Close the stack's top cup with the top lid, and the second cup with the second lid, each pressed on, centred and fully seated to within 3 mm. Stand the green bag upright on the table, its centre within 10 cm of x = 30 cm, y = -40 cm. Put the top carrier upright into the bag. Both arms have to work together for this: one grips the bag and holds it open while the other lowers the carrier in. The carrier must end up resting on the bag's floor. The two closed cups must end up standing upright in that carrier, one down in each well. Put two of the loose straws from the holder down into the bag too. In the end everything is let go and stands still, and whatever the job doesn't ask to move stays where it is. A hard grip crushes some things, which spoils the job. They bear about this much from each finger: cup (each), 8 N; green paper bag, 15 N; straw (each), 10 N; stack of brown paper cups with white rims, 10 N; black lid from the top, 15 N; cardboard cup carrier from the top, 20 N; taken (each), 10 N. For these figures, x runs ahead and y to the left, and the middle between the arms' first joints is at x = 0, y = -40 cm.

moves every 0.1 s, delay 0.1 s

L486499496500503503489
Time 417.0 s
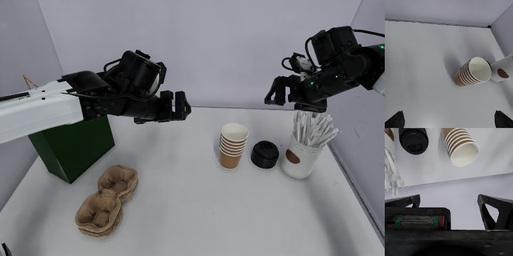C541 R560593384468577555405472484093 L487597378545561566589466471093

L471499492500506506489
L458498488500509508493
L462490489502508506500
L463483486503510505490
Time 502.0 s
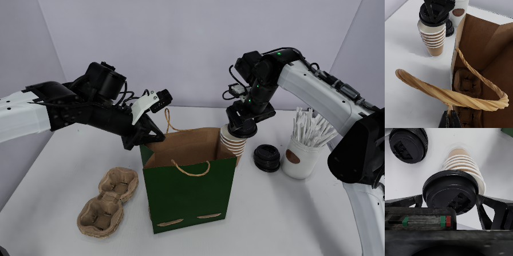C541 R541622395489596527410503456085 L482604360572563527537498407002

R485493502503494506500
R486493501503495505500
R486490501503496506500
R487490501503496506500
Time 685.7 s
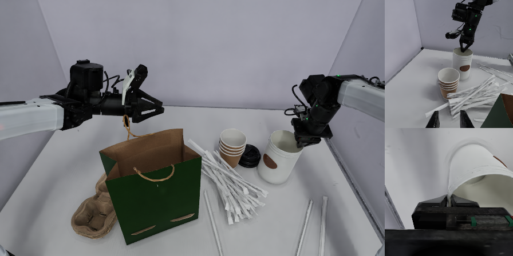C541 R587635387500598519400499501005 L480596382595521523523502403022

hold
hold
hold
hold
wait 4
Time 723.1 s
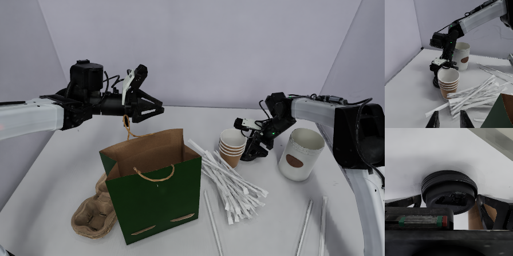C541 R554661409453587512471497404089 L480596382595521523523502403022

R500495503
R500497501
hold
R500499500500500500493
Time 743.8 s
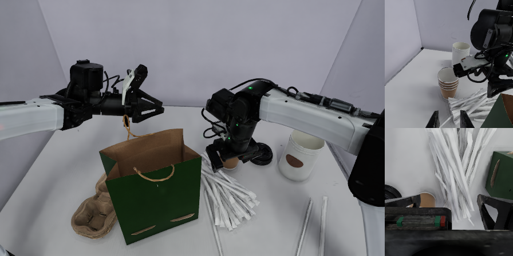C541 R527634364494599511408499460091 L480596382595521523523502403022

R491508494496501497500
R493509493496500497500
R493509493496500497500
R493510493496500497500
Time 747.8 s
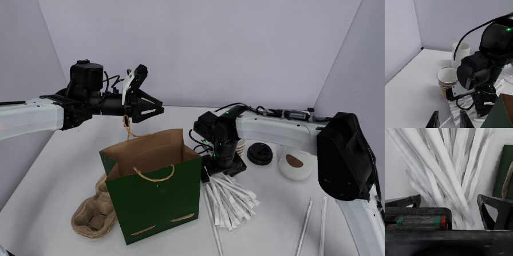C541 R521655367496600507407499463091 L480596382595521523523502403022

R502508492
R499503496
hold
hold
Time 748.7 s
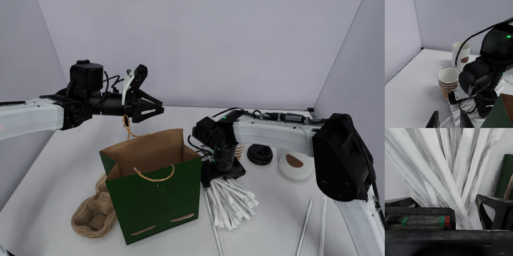C541 R522658364498600505408500462083 L480596382595521523523502403022

R501499500501500500494
R501499500501500500495
R500499500501500500495
R500499500500500500505
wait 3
R500499500500500500514
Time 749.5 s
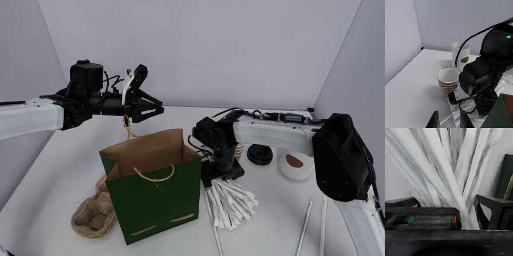C541 R522658364498600505408500462078 L480596382595521523523502403022

R500499500500500500506
hold
R499498501500500501495
R499498501
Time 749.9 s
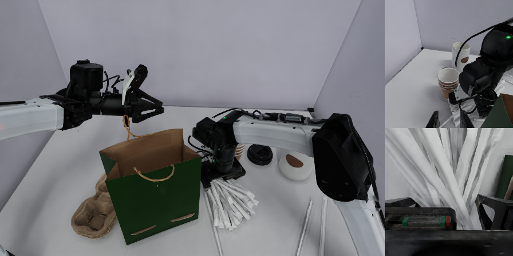C541 R522658364498600504408500462085 L480596382595521523523502403022

R499498501
R500498501
R500498501501500500492
R500498501501500500492
R500498501501500500495
hold
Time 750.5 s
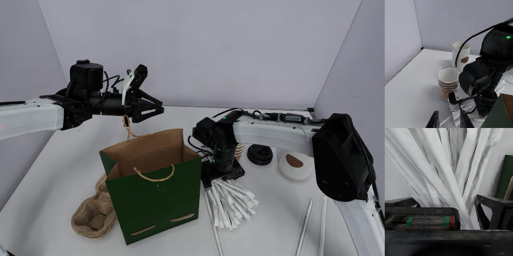C541 R522658364498600504408500462080 L480596382595521523523502403022

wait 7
R501492497
R503485493
R509479486500498501500
R514472480501496501500
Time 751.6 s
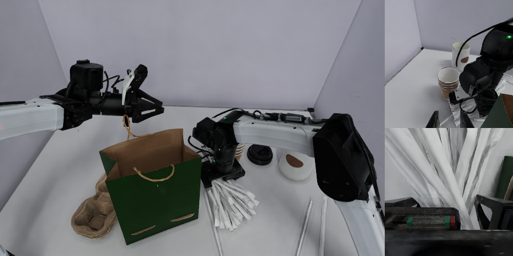C541 R522657364498600504408500462080 L480596382595521523523502403022

R522470475501493501500
R526472472501490501500
R520481479500490500500
R523486480500487500500
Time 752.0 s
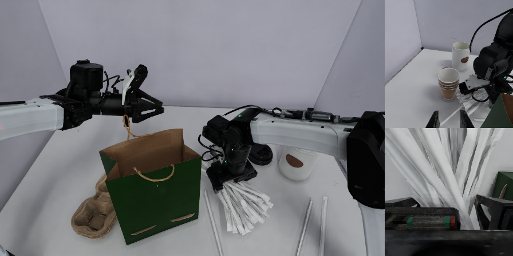C541 R529649356497600505409500458080 L480596382595521523523502403022

R525489480499483500500
R526493480499484499500
R529489485500480501500
R531488488500476501500
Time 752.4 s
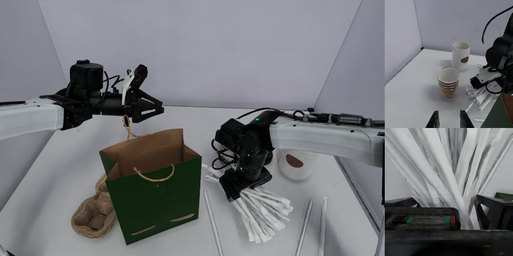C541 R537646349498600504415501447080 L480596382595521523523502403022

R537493489499472501500
R539494493500470501500
R538496494500469501500
R536497494500467501500
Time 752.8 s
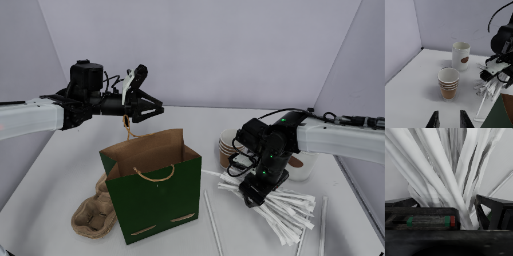C541 R548643345497600503429500429080 L480596382595521523523502403022

R534498494499467501500
R534498494499466501500
R528500495499466500500
R523501495498466500500
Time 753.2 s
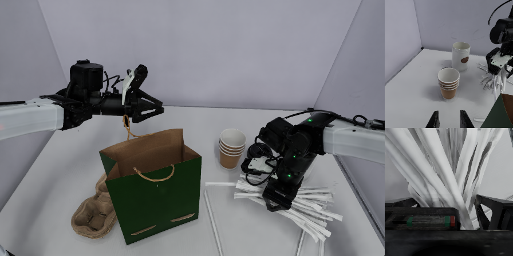C541 R559642343495600503451500413080 L480596382595521523523502403022

R513504497498466500500
R507506499497466500500
R501508500497467500500
R496509502497467500500
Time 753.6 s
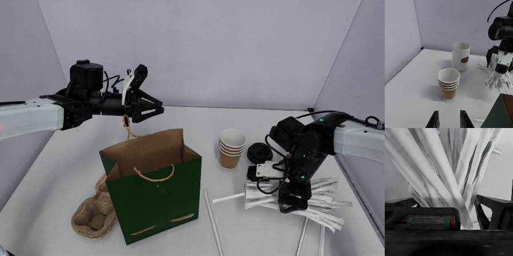C541 R563642343495600503478502402080 L480596382595521523523502403022

R492512504496468500500
R489514506496468500500
R484516507496468500500
R480515510498468502500
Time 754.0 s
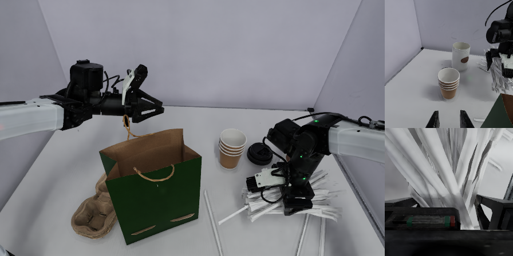C541 R563644343497600499506499400080 L480596382595521523523502403022

R476516511499472503500
R474518508499477503500
R477515506499484503500
R480514505499490503500
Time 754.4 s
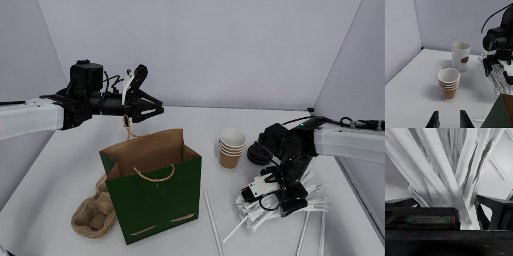C541 R559649344498600497529497404080 L480596382595521523523502403022

R483512504499494503500
R484513502499496502500
R487513501498497502500
R489514499497498501500
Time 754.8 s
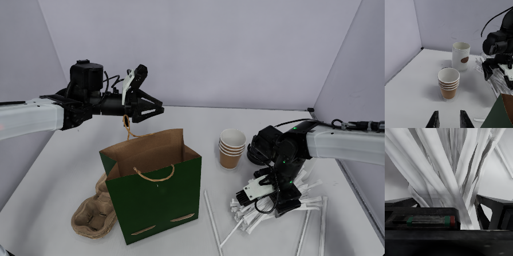C541 R555651345496600498534500406080 L480596382595521523523502403022

R491515498496499501500
R492517496496499500500
R492518495495499500500
R493517495495499500500
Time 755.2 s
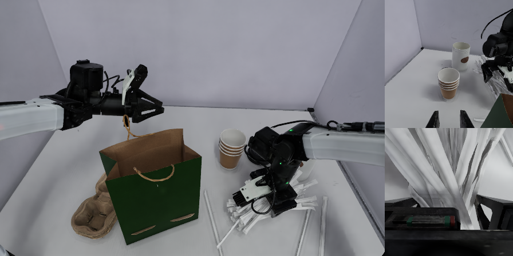C541 R553652345495600500536501407080 L480596382595521523523502403022

R495515495495500500500
R496513495495500500500
R497512495495500500500
R497511495495500500500
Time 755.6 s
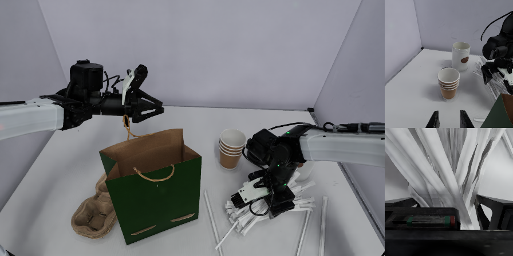C541 R552654345495600500536501407080 L480596382595521523523502403022

R497511495495500500500
R498510495496500499500
R498506496
R499502498
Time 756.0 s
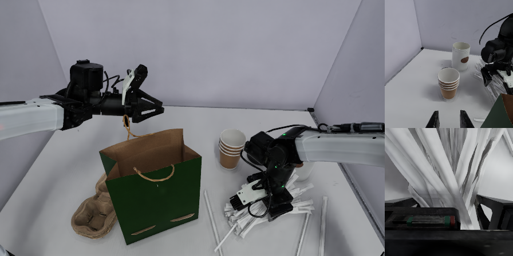C541 R552656344496600496536498407080 L480596382595521523523502403022

hold
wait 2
R501501501
R501502501
R501502500500500500513
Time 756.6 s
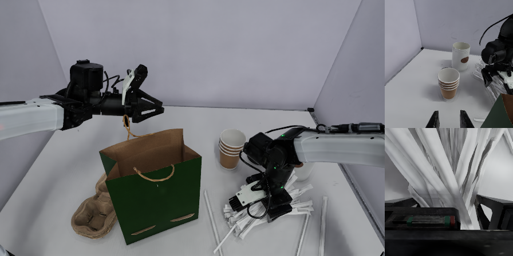C541 R551657344495600496536498407080 L480596382595521523523502403022

R501501500500500500513
R501501500500500500510
hold
hold
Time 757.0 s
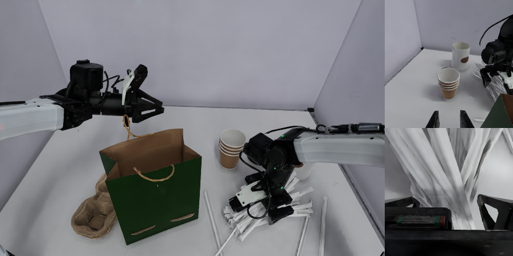C541 R551657344495600496536498407092 L480596382595521523523502403022

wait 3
R501492501
R501484501
R501476502
R500468503
R499456505
R500447505
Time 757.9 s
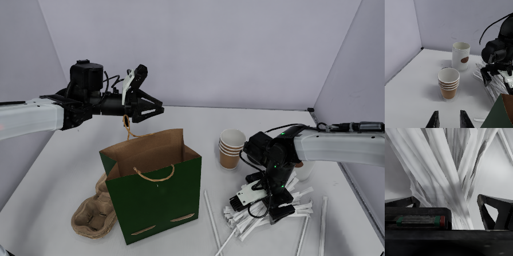C541 R552655343497600494536496407092 L480596382595521523523502403022

R502438503
R504434502
R507434500
R510435498
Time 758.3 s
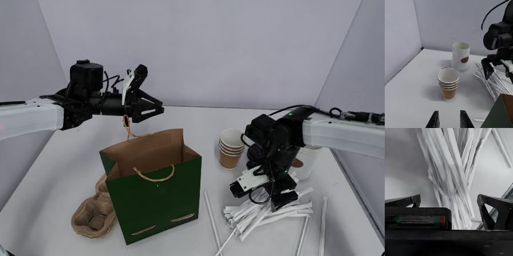C541 R550641346495600496536498407092 L480596382595521523523502403022

R510452496498519499500
R510467494497539499500
R509481493495557498500
R507485495496567499500
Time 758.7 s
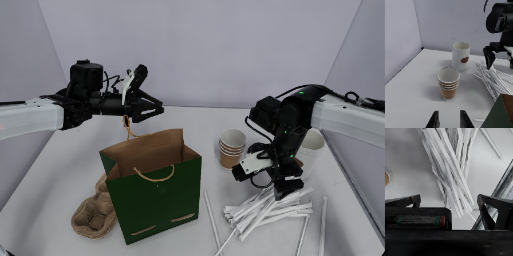C541 R551630346496600495520496402092 L480596382595521523523502403022

R505485499497573499500
R503485501498575499500
R503485501498576499500
R503485502498577499500
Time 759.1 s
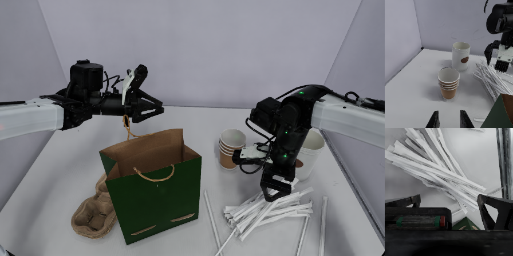C541 R552630345496600493458492409092 L480596382595521523523502403022

R502485502499577499500
R502485503499578499500
R502485503499578499500
R502485503499578499500
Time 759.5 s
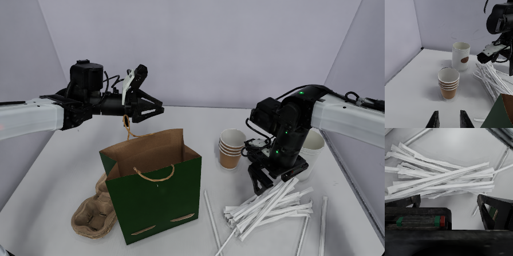C541 R552630344496600493410493457092 L480596382595521523523502403022

R503485503499577499500
R503485503499577499500
R503485504499577498500
R504485504499578498500
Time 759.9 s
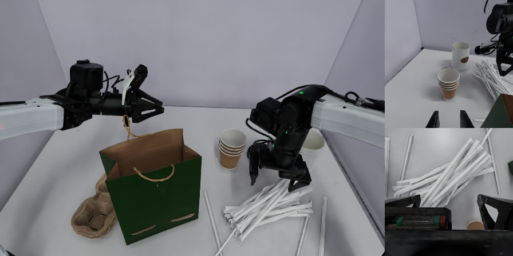C541 R552630344495600493403497525092 L480596382595521523523502403022

R504485504499578498500
R504485504499578498500
R504485504501558499500
R504485504502538499500
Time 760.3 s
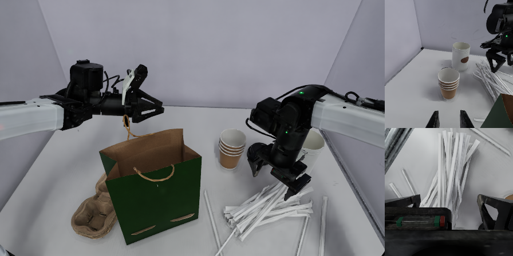C541 R552630344495600494441502581092 L480596382595521523523502403022

R504485504503520500500
R504485504504511501500
R504485504504506501500
R504485504504504501500
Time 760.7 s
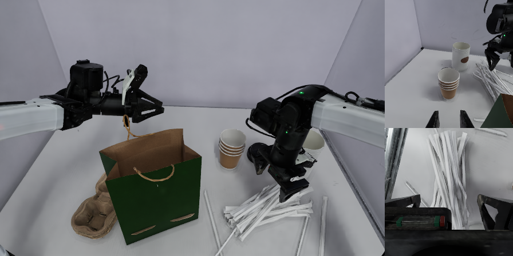C541 R552630344495600494461504592092 L480596382595521523523502403022

R504486504504502501500
R503489503503501500500
R503495501
R503500500
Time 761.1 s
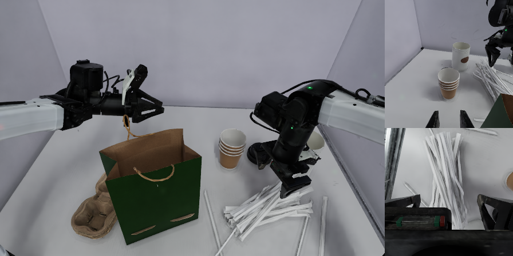C541 R552626345492600497464500593092 L480596382595521523523502403022

R502502500
R502502501
R501502501
R501502501
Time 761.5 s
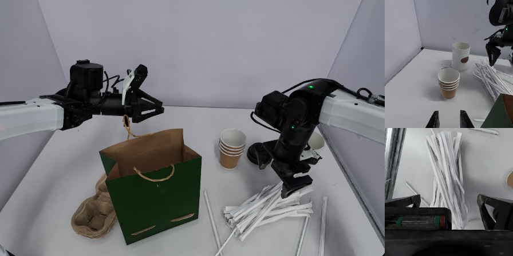C541 R553626344493600497464500593092 L480596382595521523523502403022

R500502501
R500502501
R499502500
R499502500
R499502500
R499502500
R499502500
R499502500
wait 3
R498505500501499499500
R498507499501499497500
R497510499502499496500
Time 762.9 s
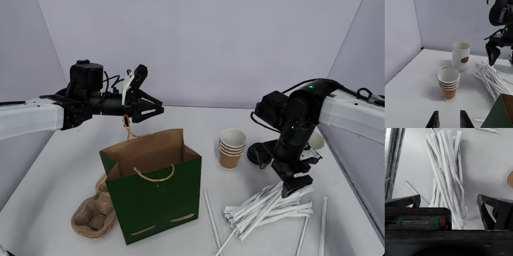C541 R553626345494600498464500593092 L480596382595521523523502403022

R497513498502500494500
R496514496501499494500
R497516495501500493500
R499515496501500494500
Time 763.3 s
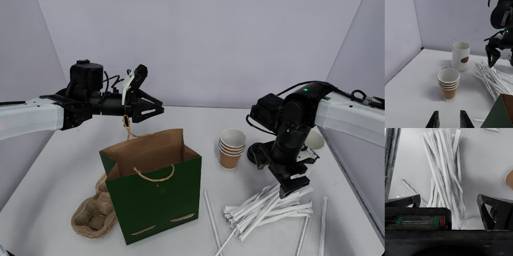C541 R552628345497600500462499593092 L480596382595521523523502403022

R499515496501501494500
R499514496502501494500
R498515496502501494500
R498515495502500493500
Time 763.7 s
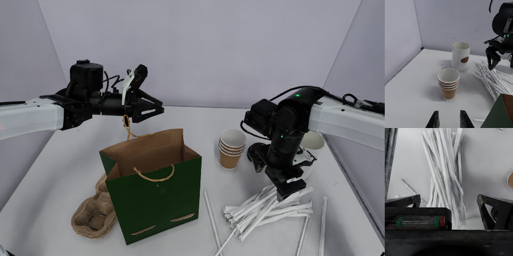C541 R551630344502600502461499592092 L480596382595521523523502403022

R498515496502500493500
R499515496502501493500
R500514496501501494500
R501514497501501495500
